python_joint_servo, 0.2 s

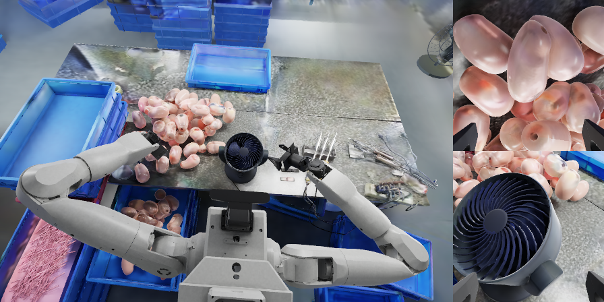R joints -20 -81 20 133 -80 -31 6, 487 -174 312, 57 70 -43, 78 -62 1, 83. L joints -21 125 3 -118 -83 -47 7, 518 428 205, 33 19 -92, 55 76 35, 80. Camera -94 35 1304, 50 2 -87, 7 -100 2
right.servo_j([-0.349, -1.417, 0.349, 2.326, -1.402, -0.545, 0.108])
right.gripper.move(0.083)
left.servo_j([-0.373, 2.189, 0.046, -2.053, -1.446, -0.818, 0.129])
left.gripper.move(0.080)

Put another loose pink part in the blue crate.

right.gripper.move(0.084)
left.servo_j([-0.473, 2.189, 0.078, -2.073, -1.448, -0.763, 0.302])
left.gripper.move(0.081)
